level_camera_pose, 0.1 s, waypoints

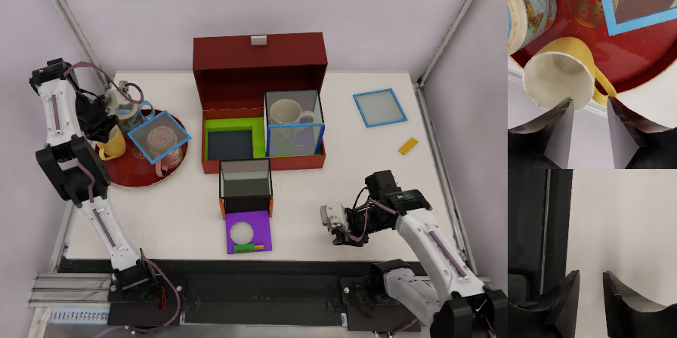R 198 886 291, -70 71 -3, -8 -3 100, 25. L -443 835 587, 29 94 18, 43 4 -90, 36. Camera 981, -1 87 49, 100 1 0
R550721323430571497492497600025 L389709397529594518543504410036

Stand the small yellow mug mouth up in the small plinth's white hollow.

R550721323430572497492496600026 L390709397530594517543502410036
